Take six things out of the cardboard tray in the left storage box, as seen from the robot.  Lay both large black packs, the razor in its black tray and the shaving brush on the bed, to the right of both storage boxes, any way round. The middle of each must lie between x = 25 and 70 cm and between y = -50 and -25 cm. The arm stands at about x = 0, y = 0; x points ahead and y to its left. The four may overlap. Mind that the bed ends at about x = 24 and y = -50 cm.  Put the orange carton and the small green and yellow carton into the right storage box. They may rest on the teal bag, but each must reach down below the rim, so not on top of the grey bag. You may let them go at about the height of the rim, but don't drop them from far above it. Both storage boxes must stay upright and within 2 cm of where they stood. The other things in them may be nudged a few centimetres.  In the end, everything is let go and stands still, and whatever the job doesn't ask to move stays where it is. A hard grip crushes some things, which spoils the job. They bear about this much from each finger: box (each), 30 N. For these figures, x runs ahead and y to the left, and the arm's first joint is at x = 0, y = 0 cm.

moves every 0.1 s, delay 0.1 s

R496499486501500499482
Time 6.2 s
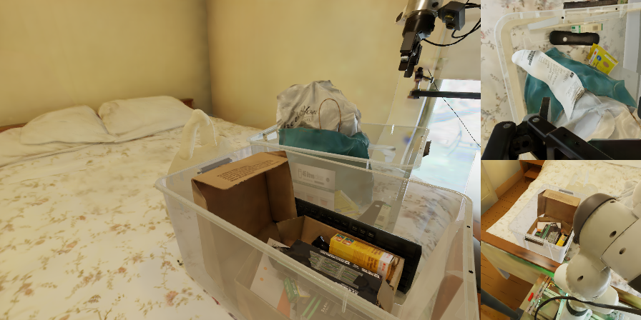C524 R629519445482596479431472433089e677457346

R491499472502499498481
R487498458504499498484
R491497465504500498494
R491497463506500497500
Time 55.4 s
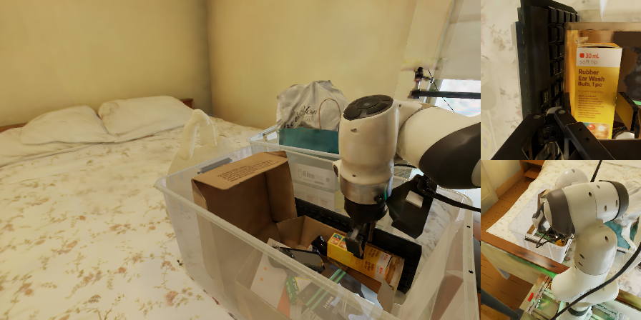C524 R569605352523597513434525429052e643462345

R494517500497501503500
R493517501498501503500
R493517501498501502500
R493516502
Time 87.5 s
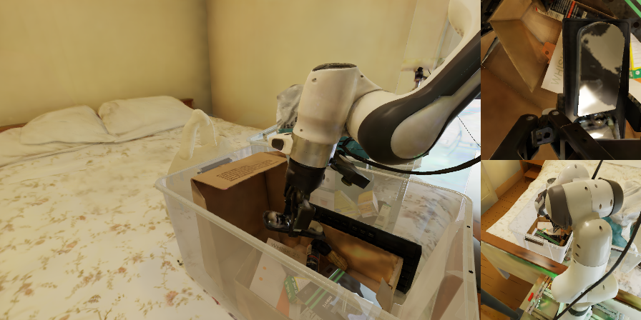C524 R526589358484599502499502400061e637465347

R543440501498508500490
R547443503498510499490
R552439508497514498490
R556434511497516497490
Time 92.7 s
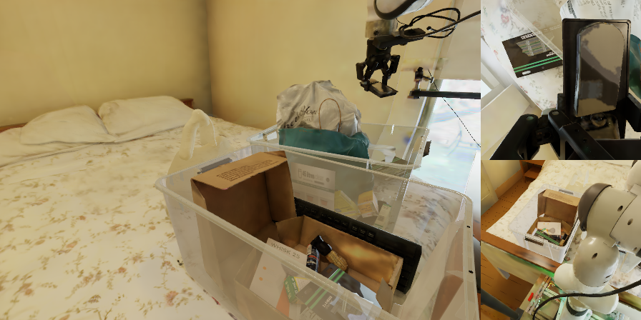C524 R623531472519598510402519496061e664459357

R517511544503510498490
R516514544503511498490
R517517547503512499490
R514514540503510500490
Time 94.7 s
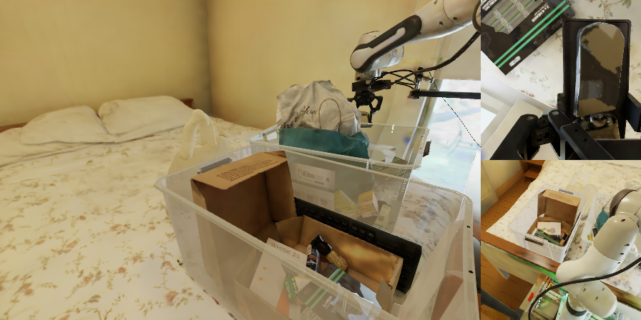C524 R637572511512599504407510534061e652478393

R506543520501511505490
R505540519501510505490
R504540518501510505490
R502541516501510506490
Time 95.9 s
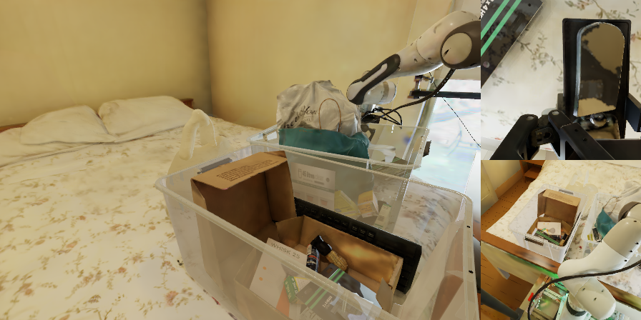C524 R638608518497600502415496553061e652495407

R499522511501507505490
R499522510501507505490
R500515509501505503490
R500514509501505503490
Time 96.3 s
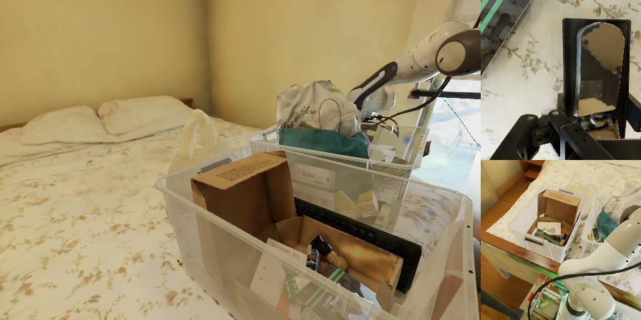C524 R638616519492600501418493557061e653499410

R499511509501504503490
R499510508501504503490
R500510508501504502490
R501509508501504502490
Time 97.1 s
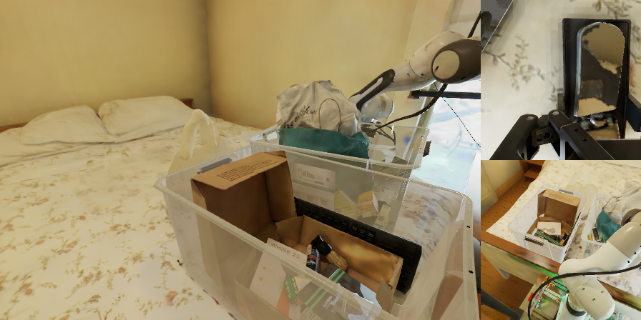C524 R637623520488599501421490560061e653504413

R501502506501503501490
R501503506501502501514
R501503505501502501513
R501503505501502501513
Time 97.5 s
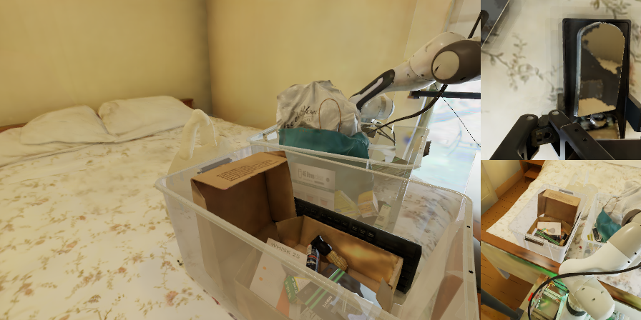C524 R637623521487599501421489560064e654505413

R501502505501502500507
R501501505
R501500503
hold
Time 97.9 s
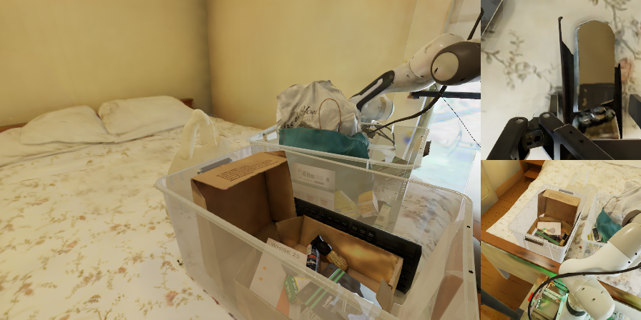C524 R637624522487599502422488561074e654505413

hold
hold
hold
hold
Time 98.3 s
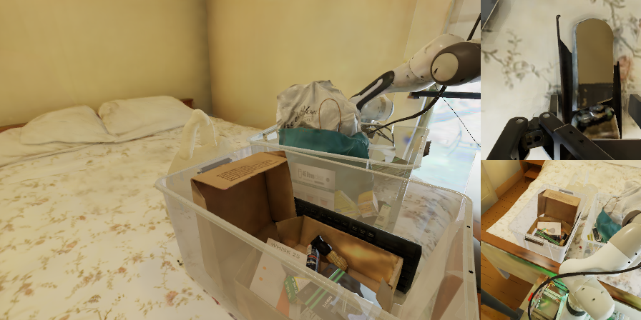C524 R637624522487599502422488562074e654505413

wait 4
R501484498501500499500
R502469496502500498500
R503454492503500496500
R504443486503499494500
R506437477503499493500
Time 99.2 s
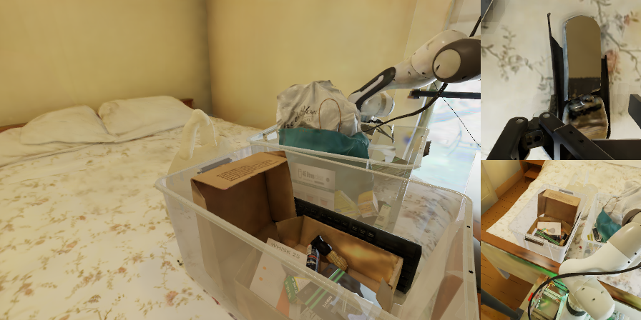C524 R636617524487599506423486562074e654502412

R507435470503499492500
R508434462502499492500
R509434457502499492500
R508433449501499493500
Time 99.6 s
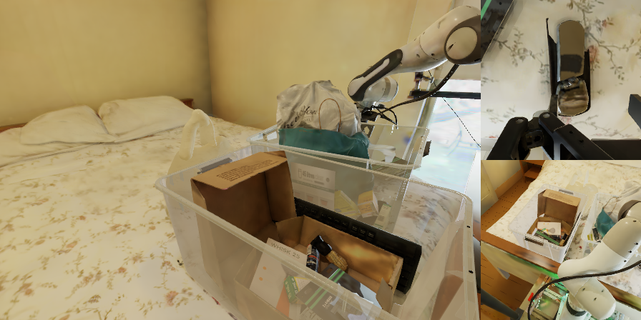C524 R636599522493599511421488560074e652490404

R507433443501499493500
R505434435500499494500
R506454444498500496500
R505456440498500496500
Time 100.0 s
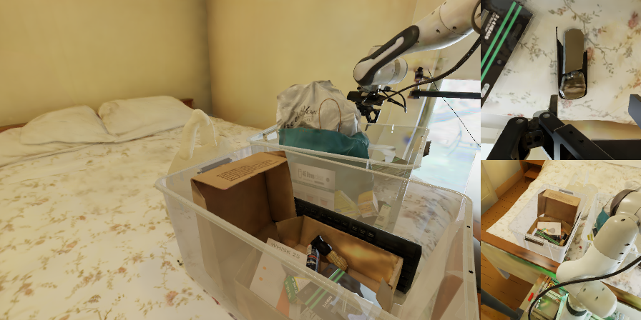C524 R634579513499599515420490559074e652477391

R505456435497499496500
R503452429497499495500
R503463440497499497500
R502462435497499498500
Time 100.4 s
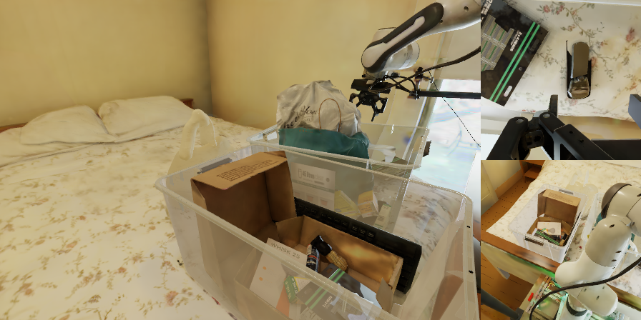C524 R632566501502599516419492558074e656467378

R503463431497499497500
R501461423497499497500
R498459417497499497500
R500471432497499498500
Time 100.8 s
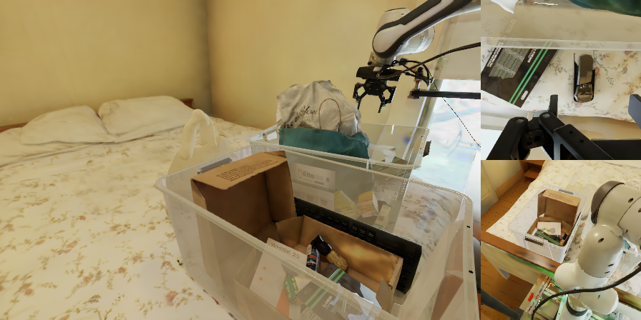C524 R630554487504599516419494558074e663461365

R502478438497499499500
R503484443496499498500
R502485442496498497500
R502489452496498497500
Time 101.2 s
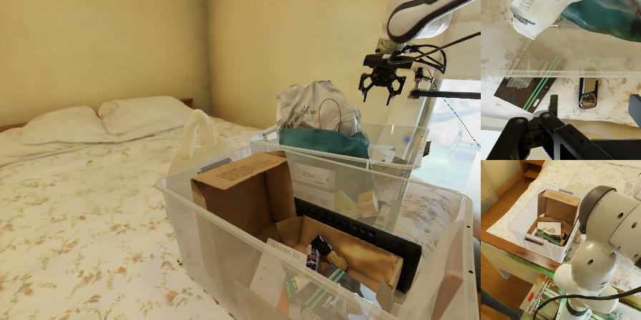C524 R627545472504599516418494557074e670457353

R500488451497499498500
R500488449497499498500
R498486444496499497500
R501490453497499497500
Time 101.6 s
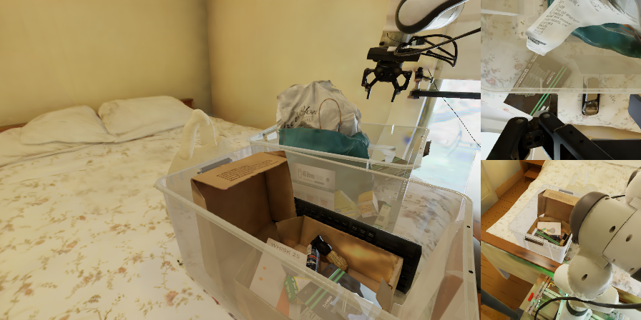C524 R624540462505599515418496557074e675457346

R500490452497499497500
R499492450496499497500
R497491445496499496500
R499494455496499497500
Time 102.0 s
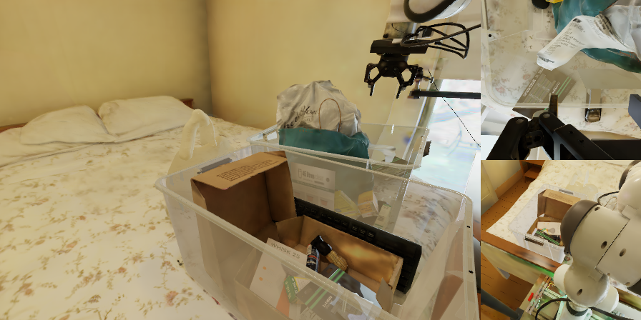C524 R620535451506599513418497557074e678457340

R497495454496499497500
R496496452496500497500
R493496447495500496500
R496498455496500497500
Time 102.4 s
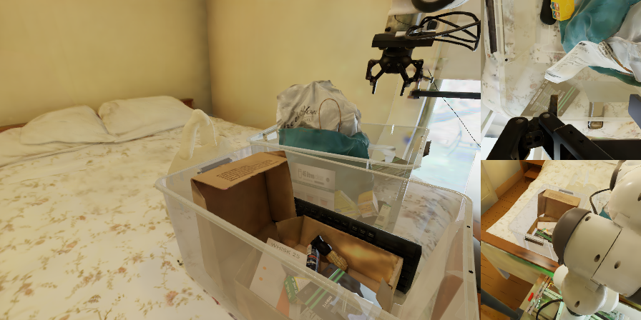C524 R616532441507599512417499556074e681457335

R493500454495500497500
R492502452494500498500
R488503447493500498500
R491504455494500498500
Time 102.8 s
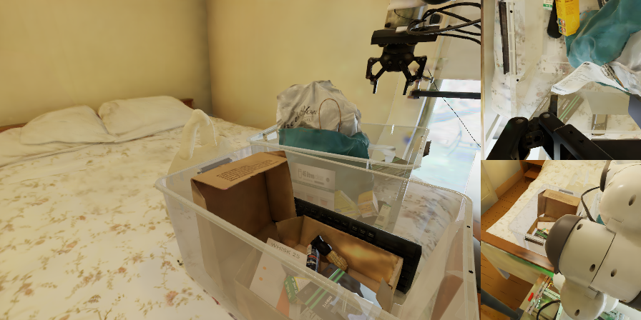C524 R611530431510599510417502556074e683458332

R489505455494500498500
R487507453493501498500
R484509449492501498500
R489508457493501498500
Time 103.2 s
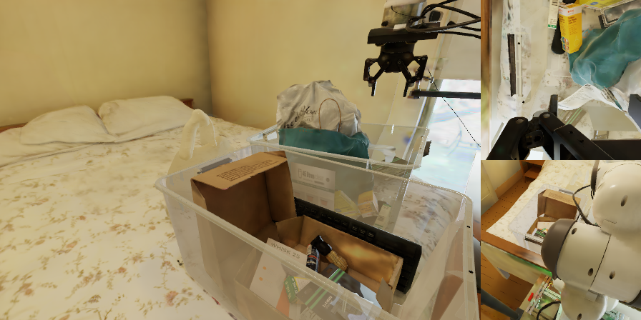C524 R605530421511599508418505557074e683458331

R488510458493501497500
R486512458492501497500
R481515455491501497500
R485514462492501497500
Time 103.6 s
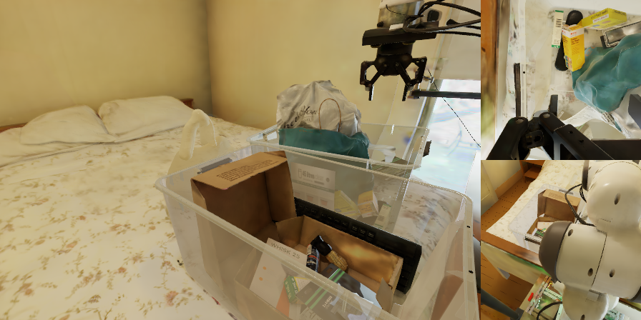C524 R598532411512599504418507557074e682458331

R484516464492501496500
R482518463492502496500
R478519461491502496500
R482516467492501496500
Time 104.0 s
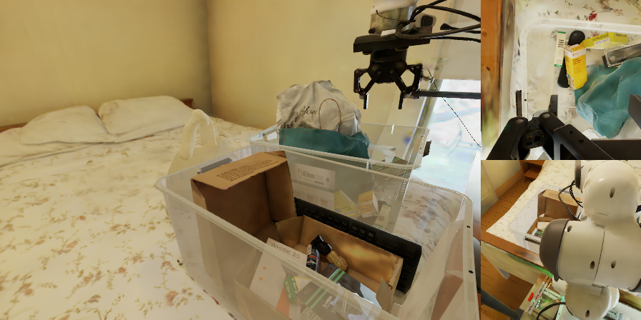C524 R591536401513599500419511557074e679457332

R480516468492501496500
R477517467492502496500
R474519465492502497500
R478516470493502497500
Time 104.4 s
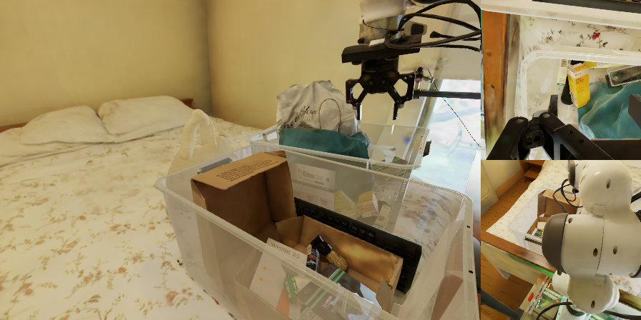C524 R584541393516599496420515558074e675457334

R477517470493502497500
R475519470493502497500
R472522468492502497500
R476519473493502498500
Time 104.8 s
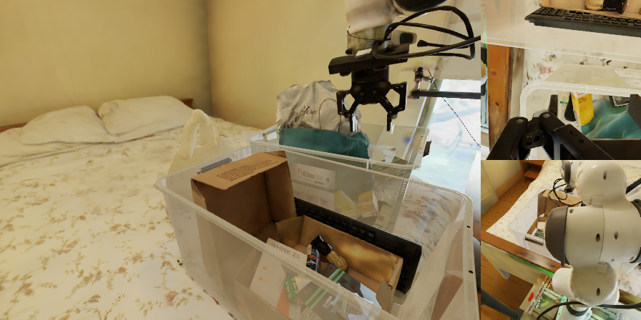C524 R576546385518598491421520558074e670457338

R476521472494502498500
R475522471494503498500
R473524467493503497500
R477521472494502497500
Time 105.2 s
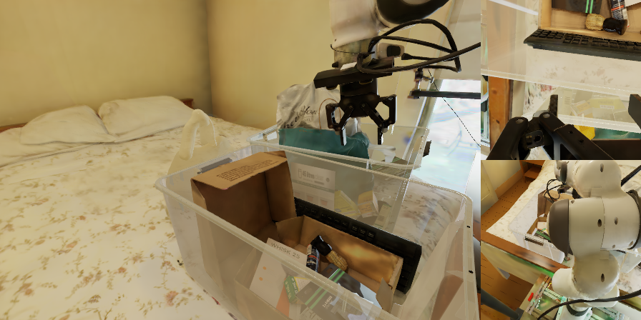C524 R569552377519597487423523559074e663457341

R477523472494502497500
R476525471493503497500
R474527468493503497500
R479523473494502497500
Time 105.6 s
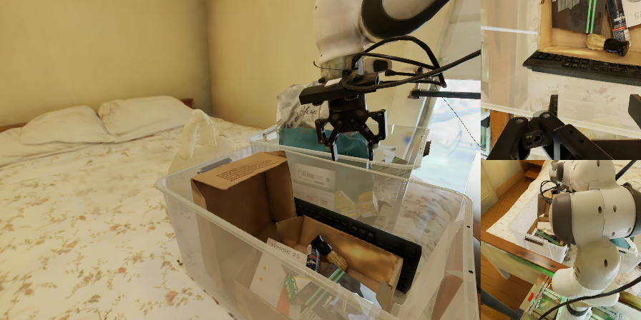C524 R562558369521596482424527559074e656458344

R479524472494502497500
R478525471494503497500
R476527468493504497500
R480524472494503497500
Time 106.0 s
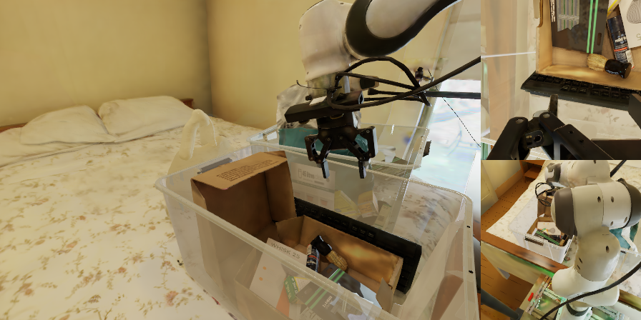C524 R555565362522595478426531560074e649460348

R480525472494503497500
R479527471494503497500
R477529468494503497500
R481525471495503497500
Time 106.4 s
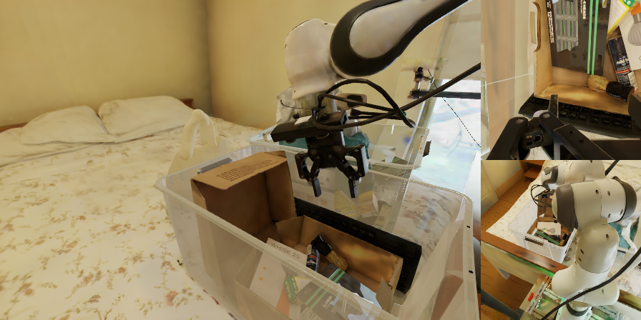C524 R549573355524593473428535560074e642463351

R483524473495503497500
R486521476495503497500
R487519478495503497500
R491513484496502498500
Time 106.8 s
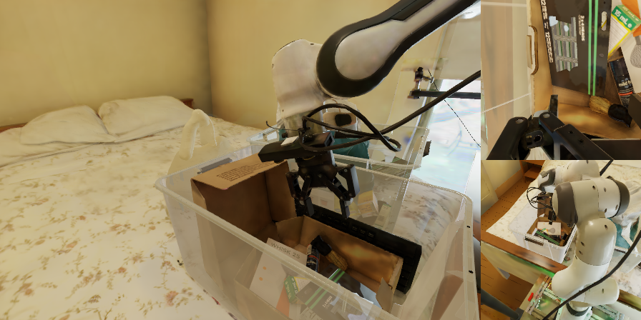C524 R543580348525592470430539560074e635466353

R493511485497502498500
R494510486497502498500
R495509486497501498500
R495509486497501499500
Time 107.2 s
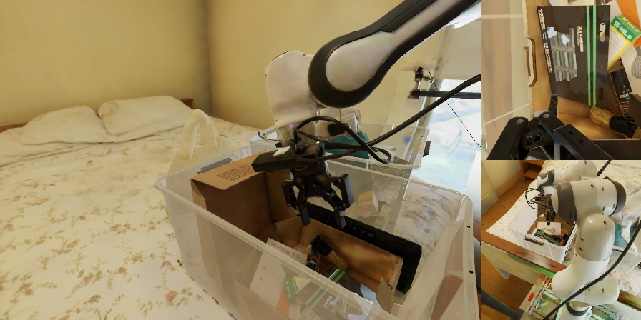C524 R541584345526591468432541561074e631469354

R496508487497501499500
R497508488498501499500
R497507488498501498500
R497507488498501498500
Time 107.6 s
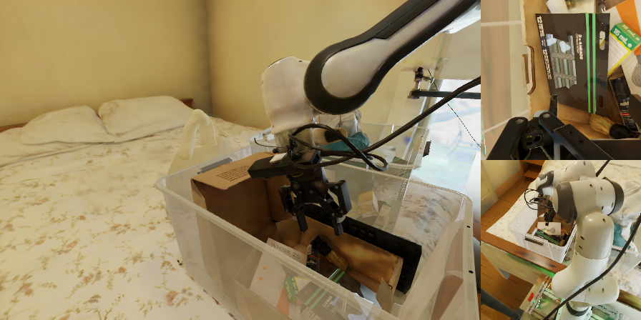C524 R539586343526591467432541561074e629470355

R498505490
R500504492
R501502494
R502501495
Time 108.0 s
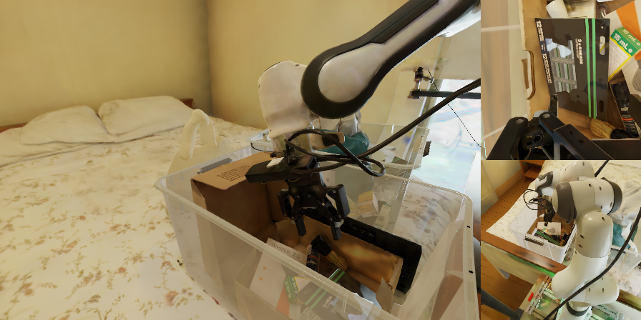C524 R538587341526590466433542561074e627471355

R502501495
R502501495
R502501495
R502501497
R502500498
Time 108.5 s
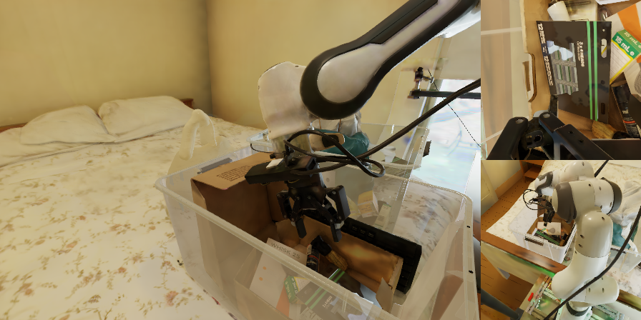C524 R538587340526590465433543561074e627471355

R502500500
R502499501
R502499502
R502499501
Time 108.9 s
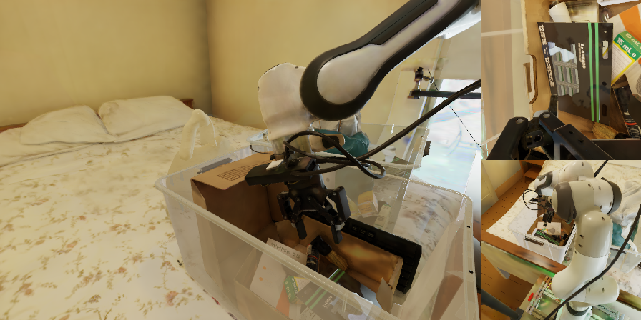C524 R538588340526590465433543561074e627471355

R502499501
R502499500
R502499500
R502499500
R502499500
R510511501497500501473
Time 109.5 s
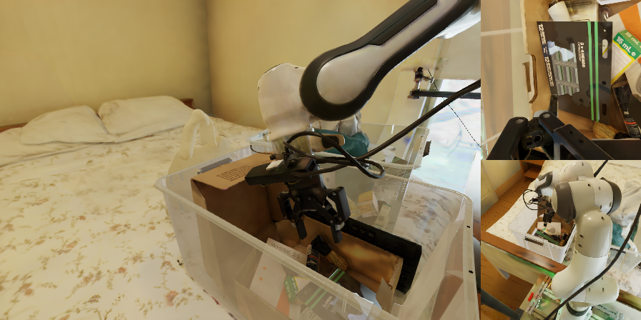C524 R538588340527590465433543561074e627471355

R518523502495499501473
R525535504493498502475
R520531505495498503485
R517536506494499505495
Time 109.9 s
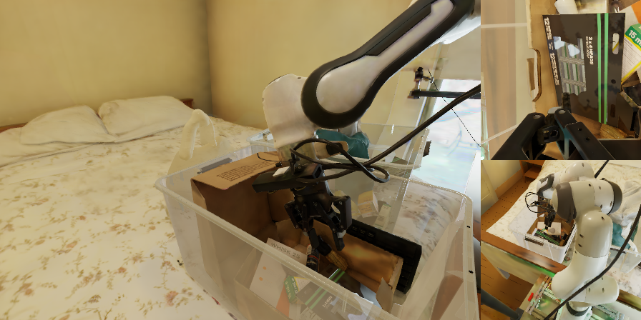C524 R543593340528588461434547558049e627472355

R515539507493499508500
R515541507492499508500
R509542508494499508500
R500538508497500508500
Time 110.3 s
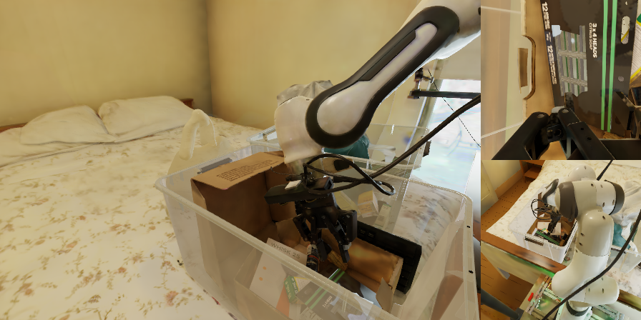C524 R548602341525585454432549554047e626473358

R494532506499500507500
R494527502500500506500
R495523500500500506500
R497520498500500505500
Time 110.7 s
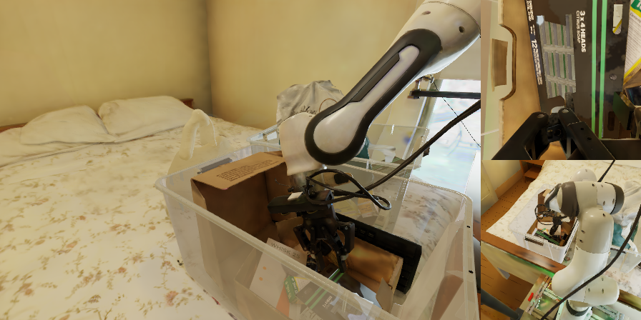C524 R548611342521585452430547553047e623475360

R498517498500499505500
R498516498501499504500
R499516497501499504500
R500517496501499504500
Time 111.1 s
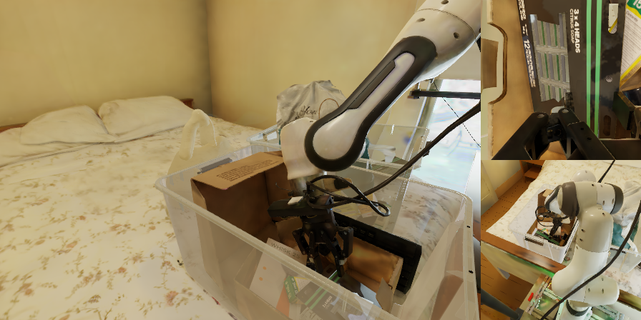C524 R548614343520586452429546554047e622476361

R500518494501499504500
R500520493501499504500
R501519492501499504500
R501518492501499504500
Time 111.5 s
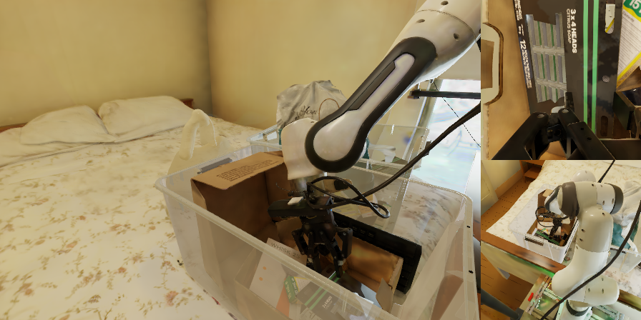C524 R547614343518586452429545554047e622476361

R501518492501499503500
R502518492501499503500
R502517492501499503500
R502517492501499503500
R502517492
R502517492
R502517492
R502517493
R502517493
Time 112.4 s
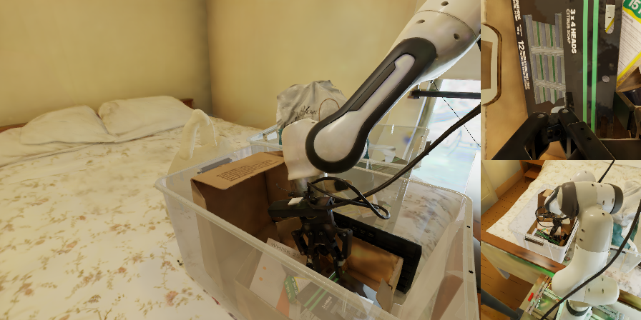C524 R547615343518586453429544554047e622476361

R502517493
R502517493
R498507498501499503500
R494497503501499504500
R494498504501499504500
R494500505501499503500
R497503503
R499506502
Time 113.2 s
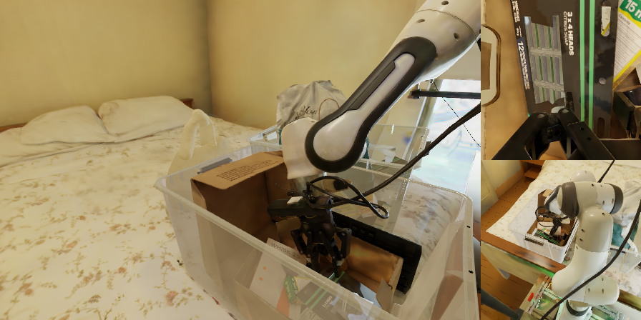C524 R546614343517586453428544554047e622476361

R500507501
R500510499
R501512498
R500511498
R500510499
R499508500
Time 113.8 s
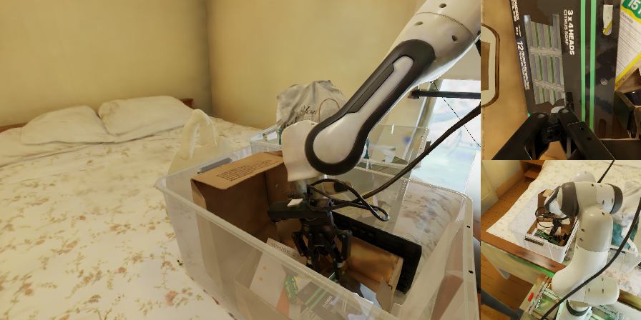C524 R547616342518586452429545554047e622477361

R498506500
R498506501501499503500
R498506501501499503500
R499505500
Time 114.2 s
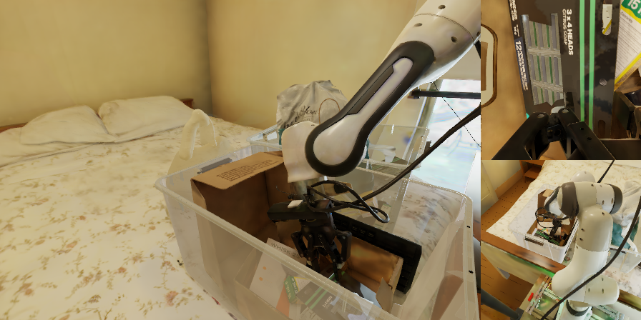C524 R546616343517586453428544554047e621477361

R500503499
R500501498
hold
hold
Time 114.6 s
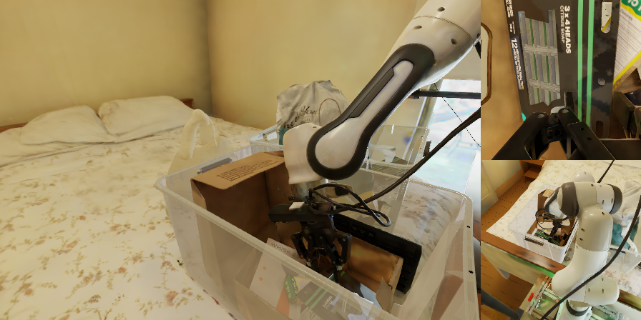C524 R546618343516587454427542554047e621477361

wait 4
R501501499
R503503497
R503504497
R503504497
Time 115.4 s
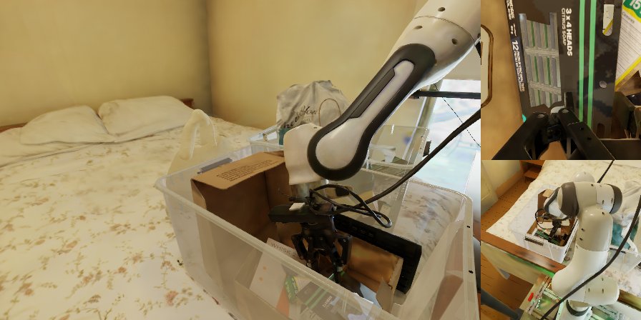C524 R546618342516587453427542554047e621477361

R503504497
R502503497
R501502498
hold
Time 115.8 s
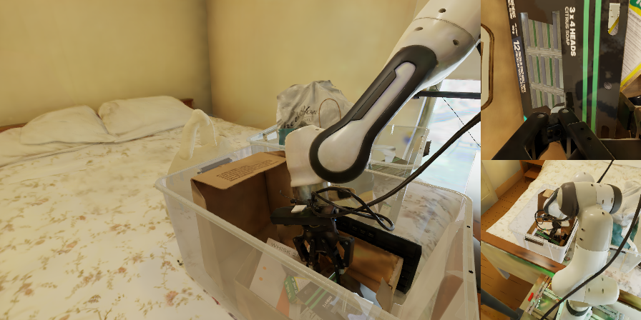C524 R547619341516587453427542554047e621477361

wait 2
R504501496499500499500
R508501493498499498500
R510499492498499498500
R512497491498499497500
R513493491498499497500
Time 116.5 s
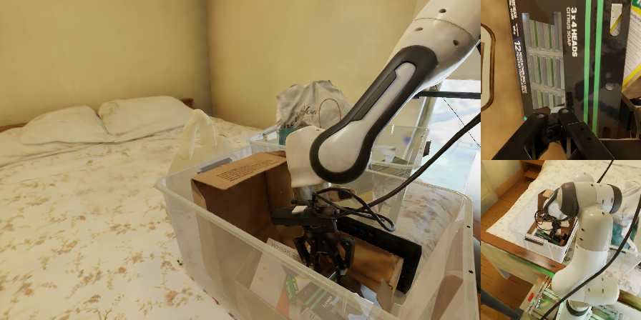C524 R548619340516587453427543554047e621477361

R513489491498499498500
R510486494498499498460
R507485496498499498460
R508481497499498498460
